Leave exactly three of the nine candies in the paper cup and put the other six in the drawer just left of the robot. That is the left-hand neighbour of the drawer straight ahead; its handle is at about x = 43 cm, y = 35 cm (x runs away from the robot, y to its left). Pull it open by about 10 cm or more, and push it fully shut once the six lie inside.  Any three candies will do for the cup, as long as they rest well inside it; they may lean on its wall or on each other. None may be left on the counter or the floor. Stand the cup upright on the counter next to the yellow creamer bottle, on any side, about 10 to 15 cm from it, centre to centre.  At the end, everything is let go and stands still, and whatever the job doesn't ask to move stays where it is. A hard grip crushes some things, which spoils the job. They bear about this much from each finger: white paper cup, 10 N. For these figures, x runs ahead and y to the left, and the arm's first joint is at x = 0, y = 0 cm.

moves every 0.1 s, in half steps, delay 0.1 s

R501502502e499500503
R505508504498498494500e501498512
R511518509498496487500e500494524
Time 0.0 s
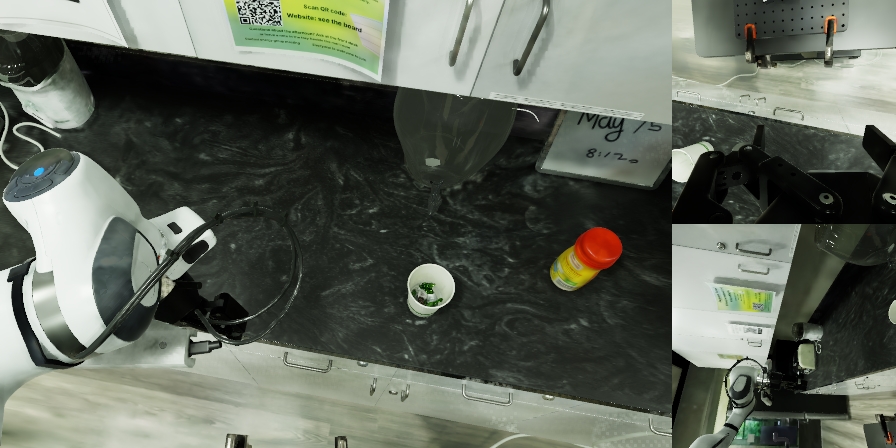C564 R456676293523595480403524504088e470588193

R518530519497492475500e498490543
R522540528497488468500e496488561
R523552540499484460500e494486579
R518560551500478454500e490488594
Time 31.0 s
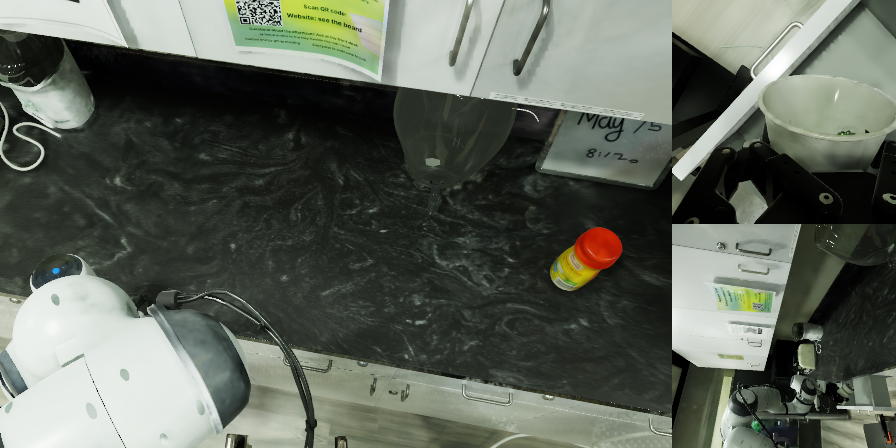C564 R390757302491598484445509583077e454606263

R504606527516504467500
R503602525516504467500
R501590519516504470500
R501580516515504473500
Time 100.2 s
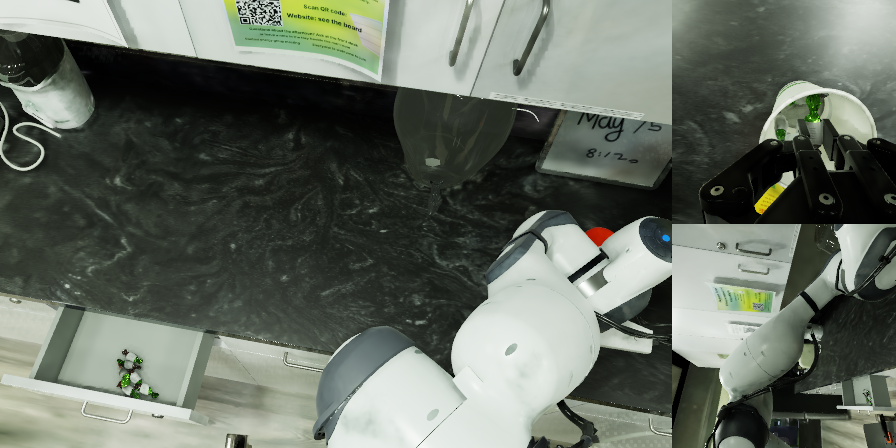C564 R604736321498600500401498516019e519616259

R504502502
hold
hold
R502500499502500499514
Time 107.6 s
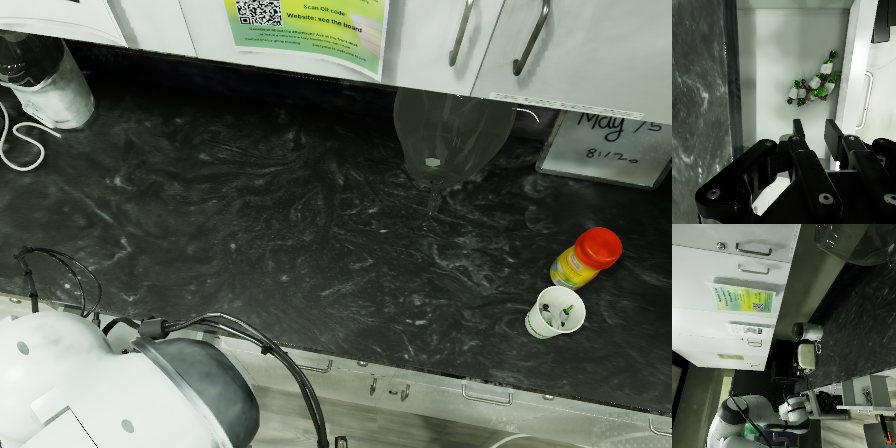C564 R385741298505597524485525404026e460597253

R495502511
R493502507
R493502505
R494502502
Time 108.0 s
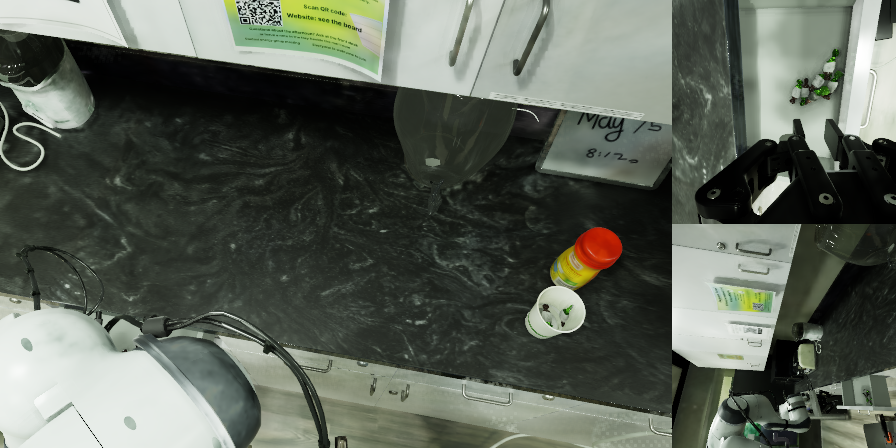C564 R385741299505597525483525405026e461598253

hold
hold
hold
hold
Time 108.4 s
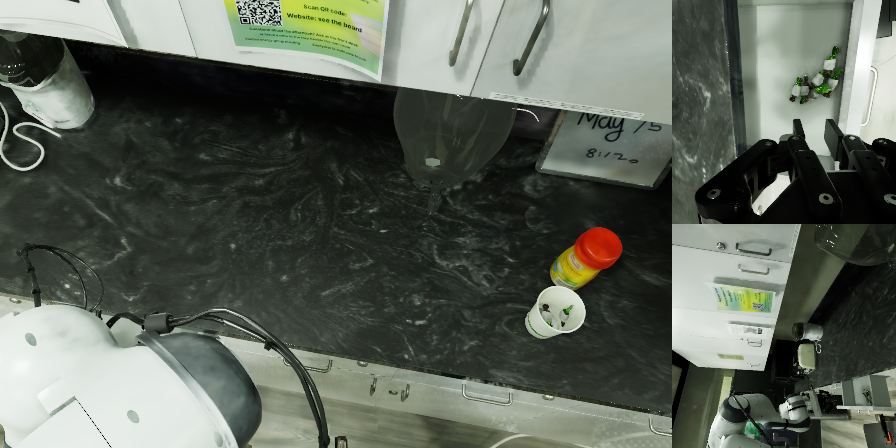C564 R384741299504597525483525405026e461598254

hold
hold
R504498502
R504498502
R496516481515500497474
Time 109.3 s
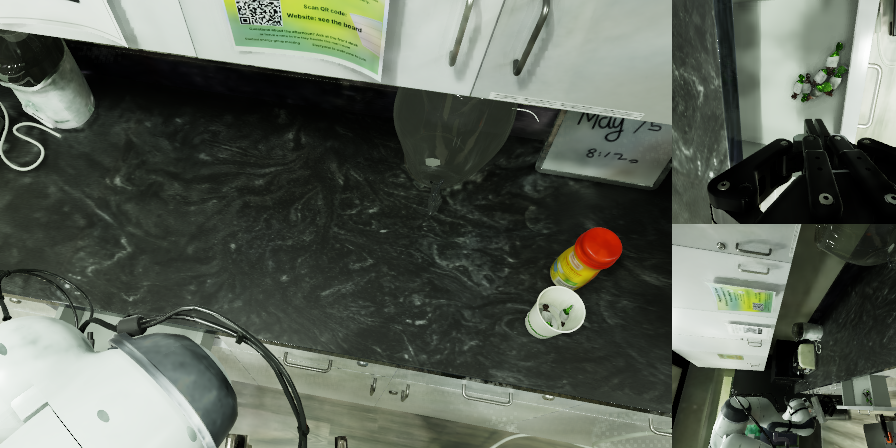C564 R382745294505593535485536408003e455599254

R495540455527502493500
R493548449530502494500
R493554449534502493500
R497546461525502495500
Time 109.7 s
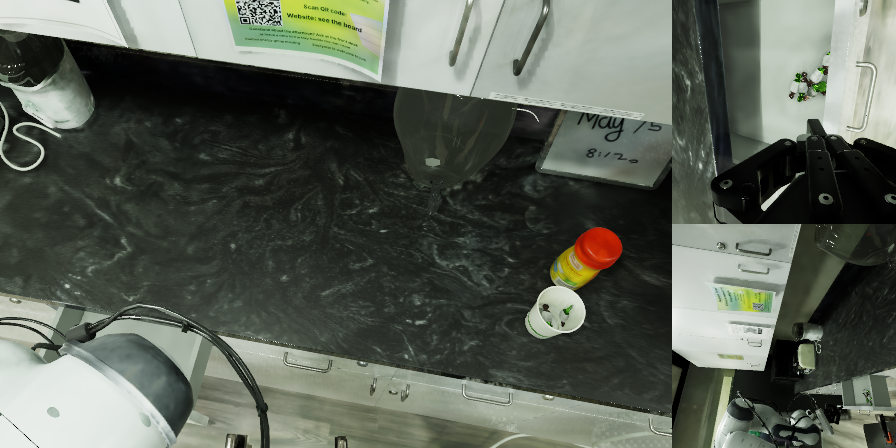C564 R380751287508586550486551415000e447602254

R494560460525502495500
R493568466527502493500
R494586477530502494500
R494604477529502492500
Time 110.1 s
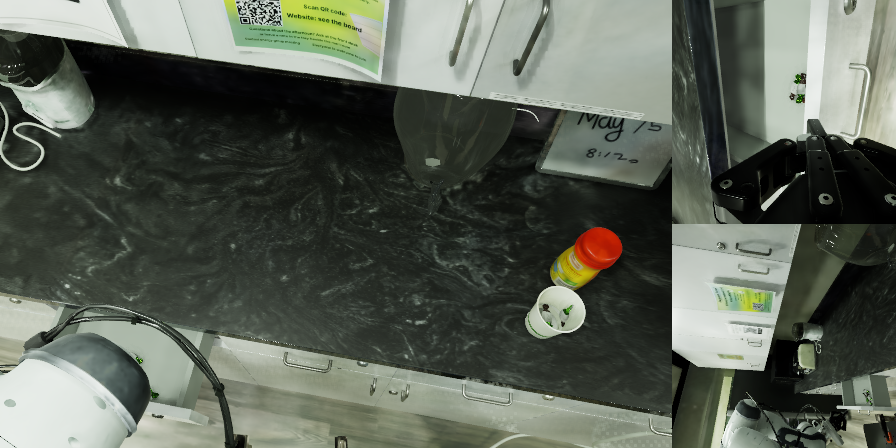C564 R379758281510577564487564425000e436609255

R495586486518502495500
R499590496515502494500
R502592506515502494500
R504578509513502494500
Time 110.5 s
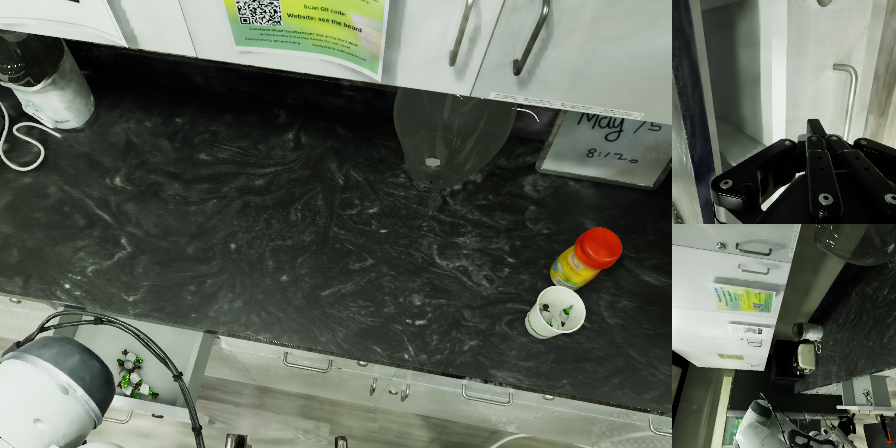C564 R378769279511568573488573433000e425620257

R506558513508502494500
R507536517
R507516524
R508506526
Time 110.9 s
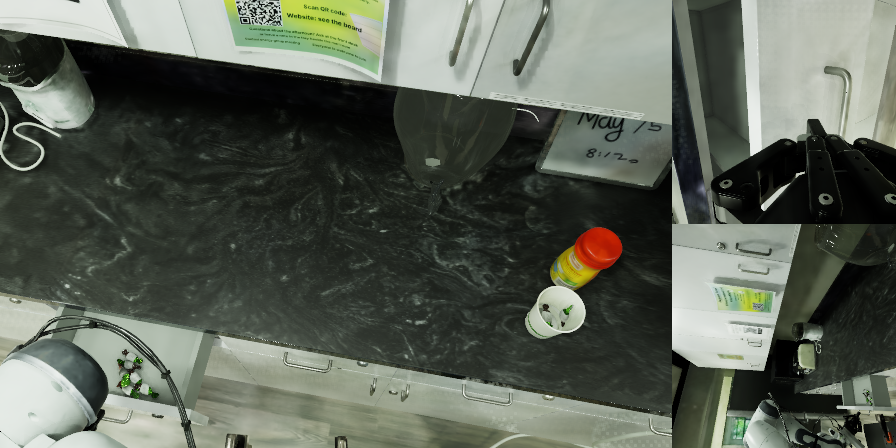C564 R379777282512564576489577437000e419629259

R511504526
R514506531
R519506560
R525506585
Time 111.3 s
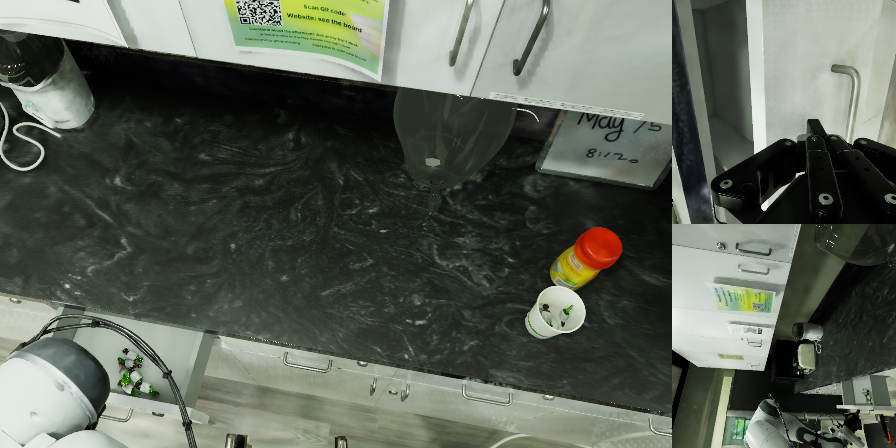C564 R379777284512563577489578438000e420629260

R529506604495502496500
R531504615495502496500
R532502616494500495500
R531500612494500495500
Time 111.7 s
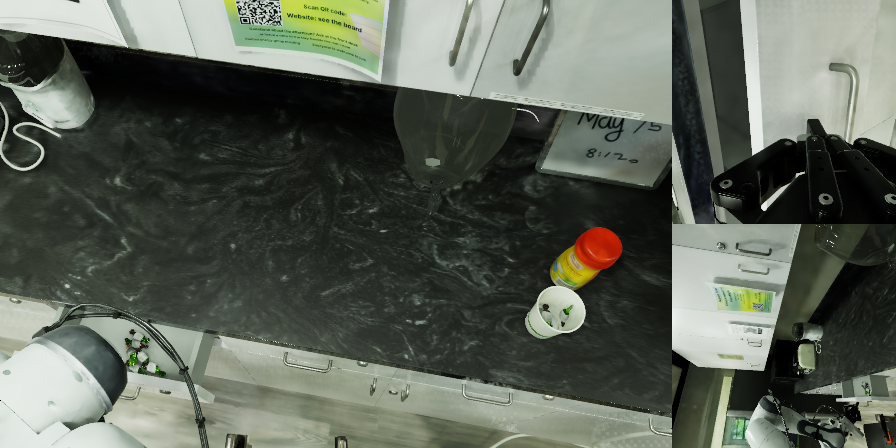C564 R381778297512563577487578439000e423630264

R531500608494500495500
R528500597494498495500
R526500587494498495500
R524500573494498495500
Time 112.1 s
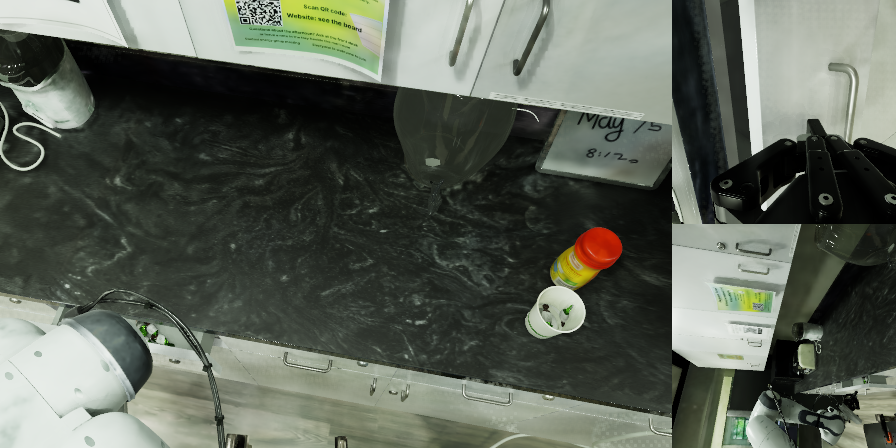C564 R383778312512563577487578439000e428630268

R520500550494498495500
R517500539495498493500
R516502533494498495500
R513504530494498495500
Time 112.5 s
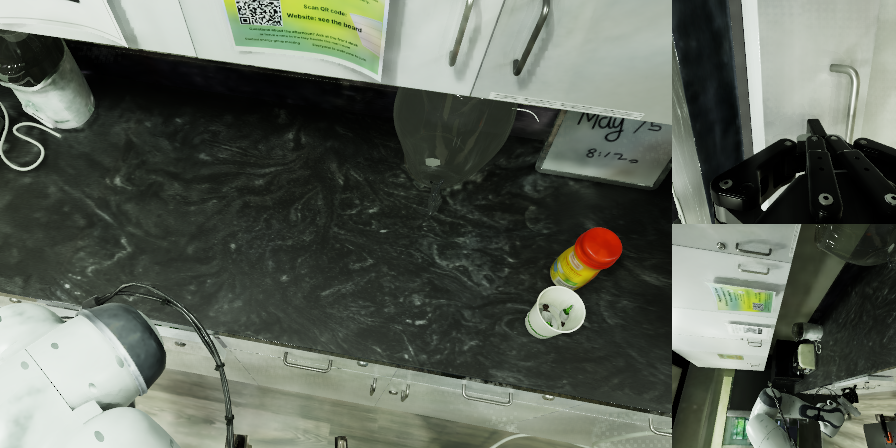C564 R385777320512563577487578439000e430630270

R513504530494498495500
R514504527494498495500
R512504528494498495500
R512504528494498495500
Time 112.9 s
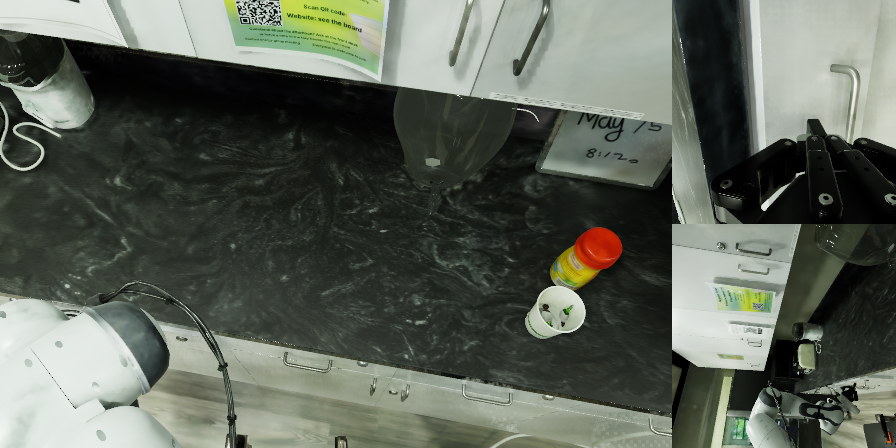C564 R385777323512563577487578438000e431630271

R513504525495498496500
R512506524495498496500
R513506523495500496500
R513506518494500495500
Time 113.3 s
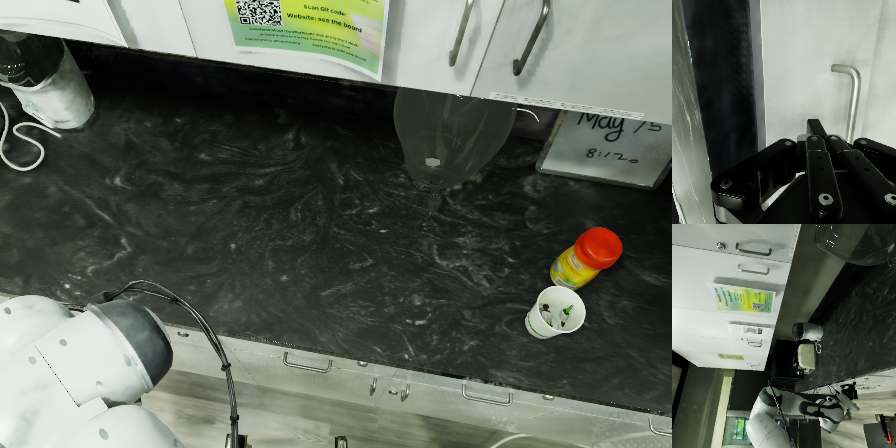C564 R386777325512563577487578438000e432630271

R510508515494500495500
R511508512494498495500
R511508509494498495500
R510508508494498495500
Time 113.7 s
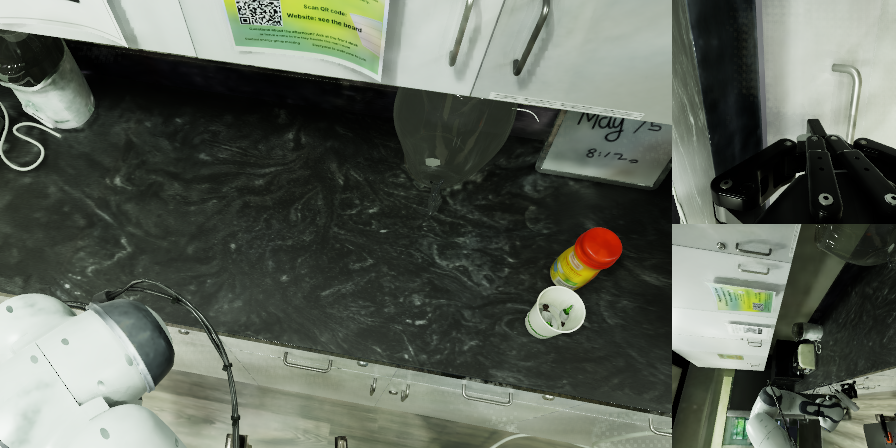C564 R386777326512563577487578438000e432630272

R510508508495500496500
R510508508495500496500
R508508504
R508506504
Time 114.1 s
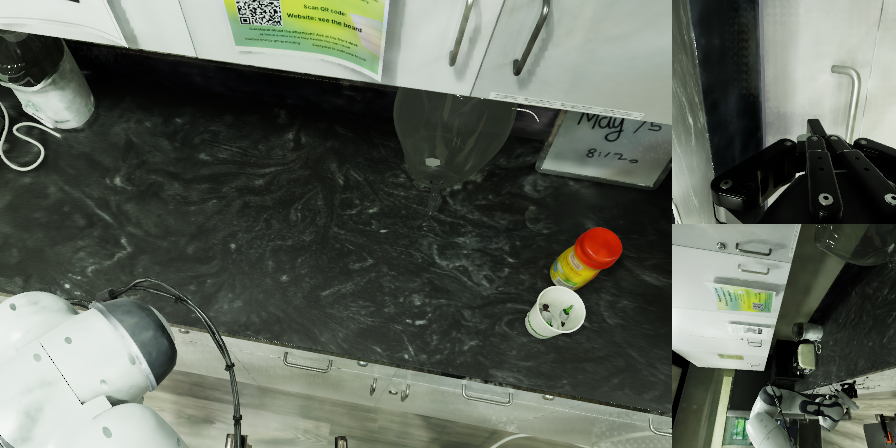C564 R386777327512564576489577437000e432630272

R506504505
R506504505
R506504505
R506502505
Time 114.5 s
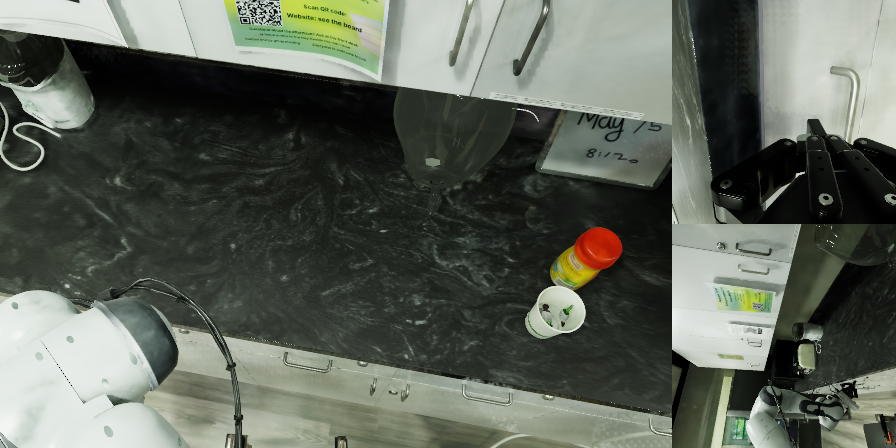C564 R386778327512565575490576436000e433630272

R506500505
R505500507
R505498507
R505498507
R505498507
R505498507
R505498507
R505498507
R498492477502502499515
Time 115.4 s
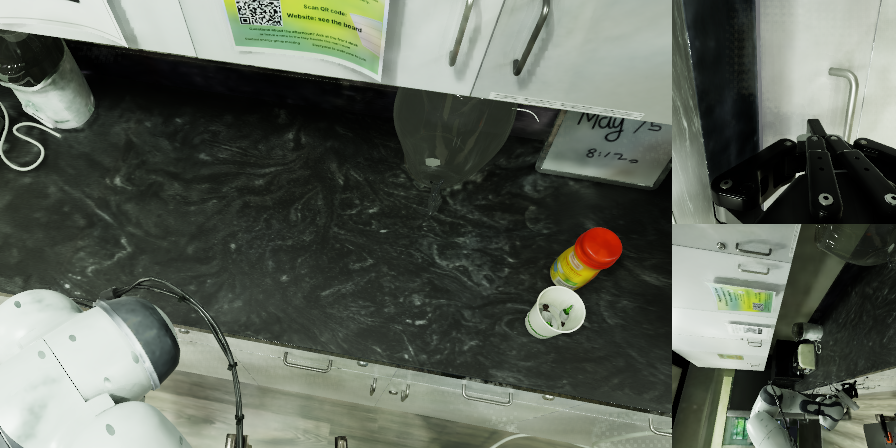C564 R387778327512565575490576436000e433631273

R493486449502502499515
R490480426502502499513
R490476426
R492474418502500499540
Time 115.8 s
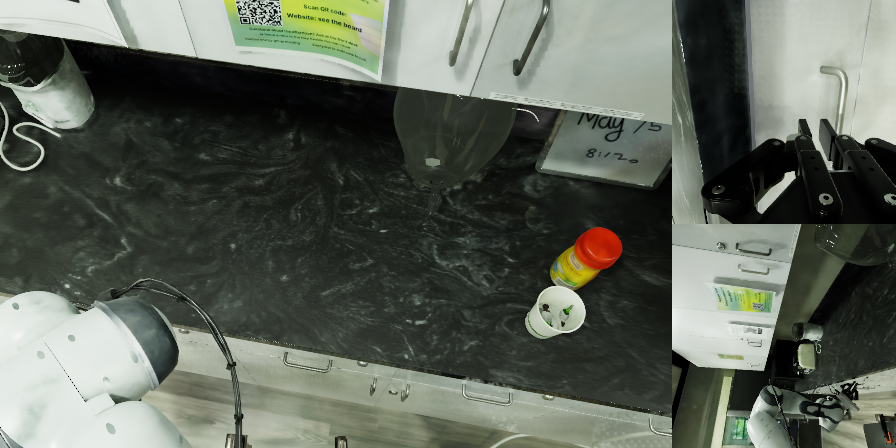C564 R386778324513565575489576436016e432631272

R493470420503500501540
R495468423504500499540
R497466429506500501540
R500466437506500501540
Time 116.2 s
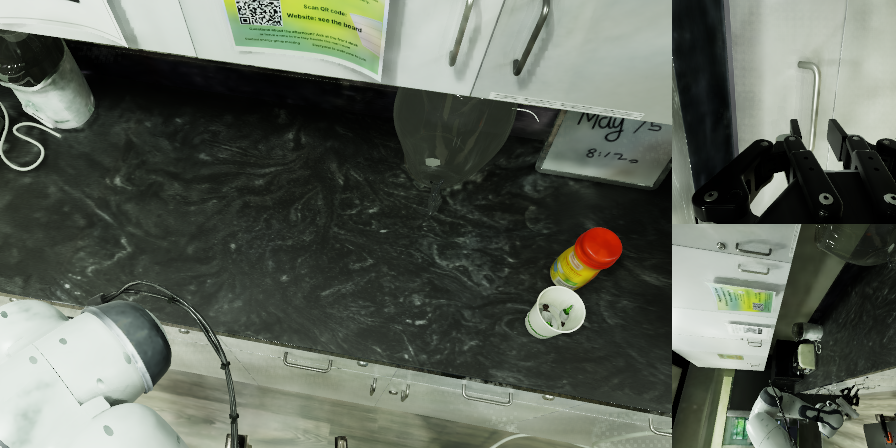C564 R384778316514566574490575435036e431630271

R502468443505500504540
R502468447505502504540
R503470449505502504531
R502470450506502501522
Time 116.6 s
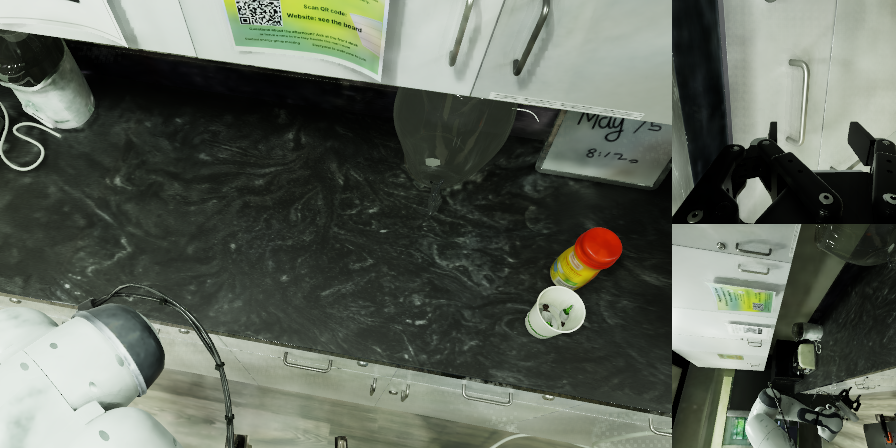C564 R383777312513566574490575435071e430629270

R502470450506502501513
R504472456506500501500
R504472461505500504500
R506474467505500504500
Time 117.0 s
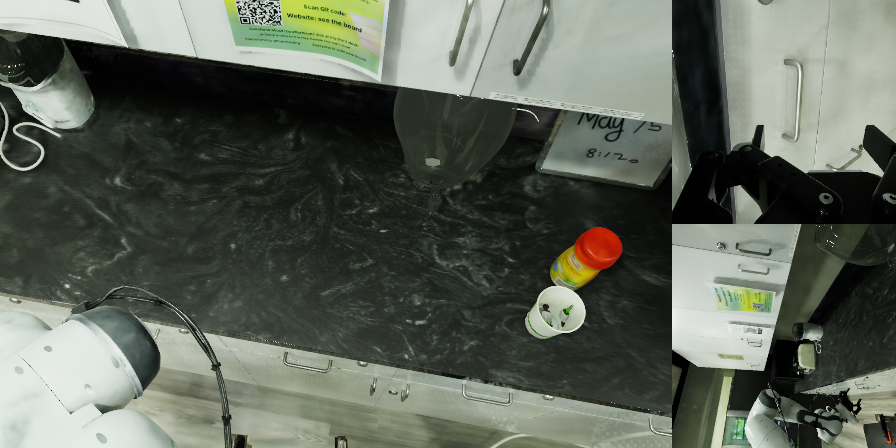C564 R383776309514566574490575435089e430628269

R506474469505502504500
R506476469505500504500
R506476469
R505478472
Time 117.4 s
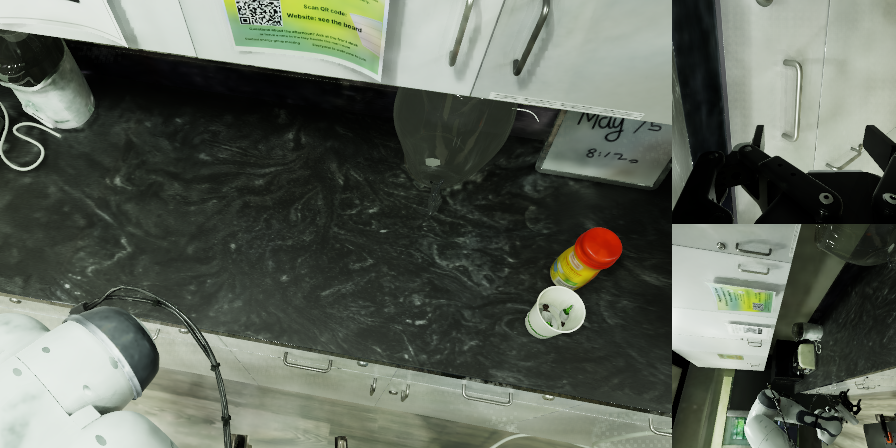C564 R383776308513566574490575435089e430627268

R504482481
R502488492
R502496499
R501502504
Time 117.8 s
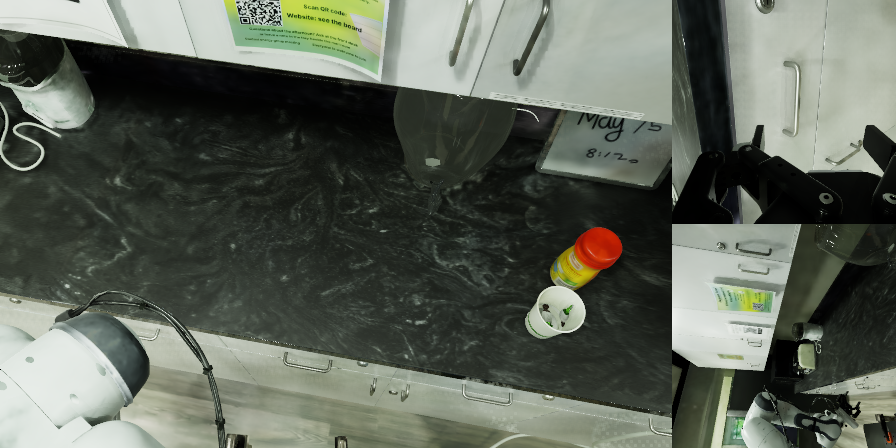C564 R383773305512564576489577437089e429625265

R501506504
R501508504
R501508504
R501508504
R501508504
R499508503
R498508501
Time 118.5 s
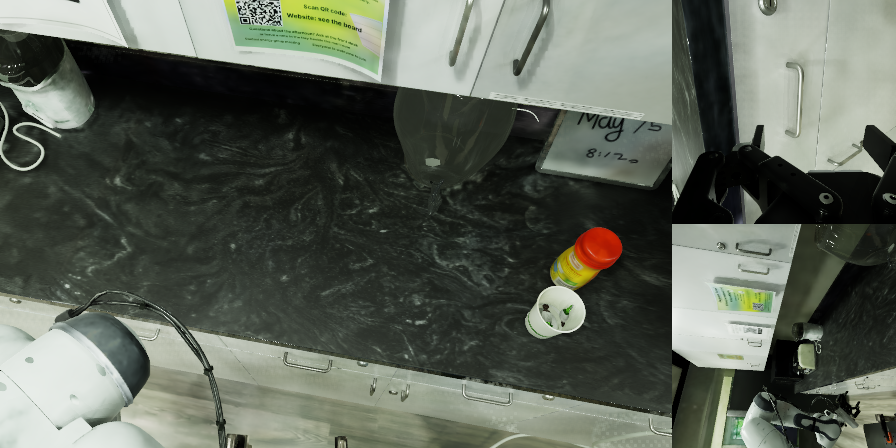C564 R384772305513564576489577437089e429624265

R497508499
R496508501
R496506501
R496504501
R496502501
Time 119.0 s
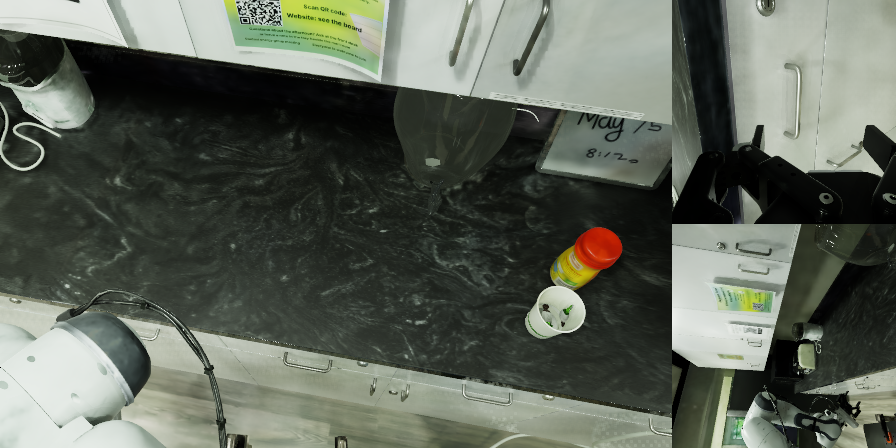C564 R384773305513564575489577437089e429625266

hold
hold
hold
hold
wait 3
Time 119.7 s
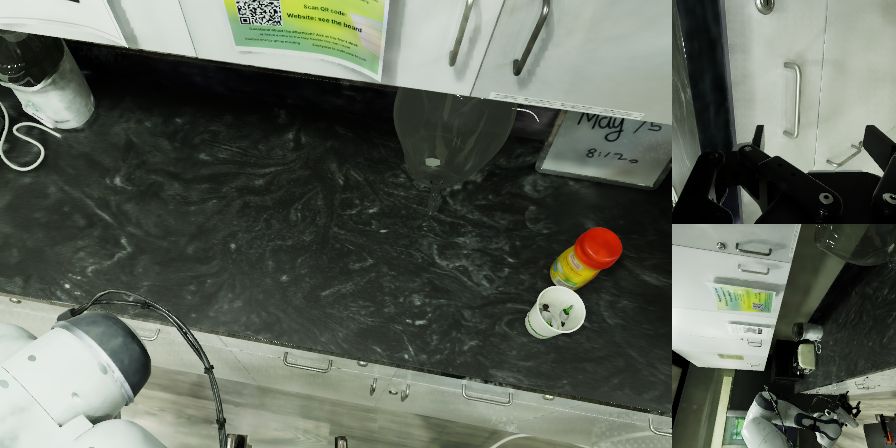C564 R383773306513564575489576437089e429625266

hold
hold
hold
hold
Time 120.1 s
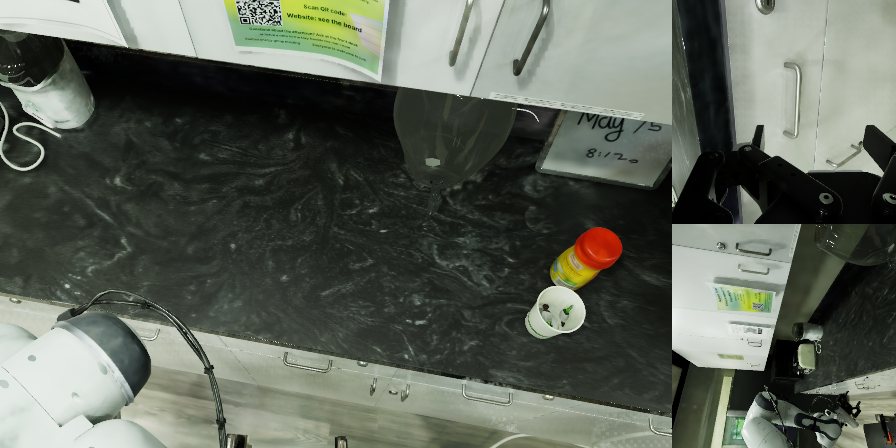C564 R383773306513564575489576437089e429625266

hold
hold
hold
hold
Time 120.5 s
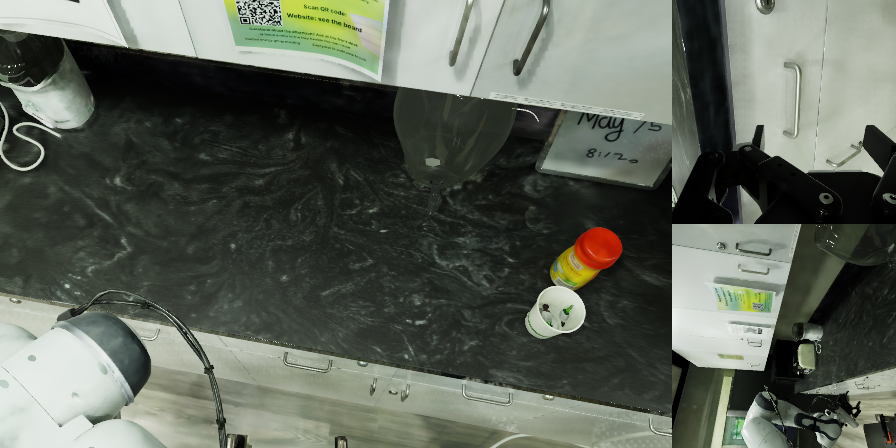C564 R383773306513564575489576436089e429625266

done
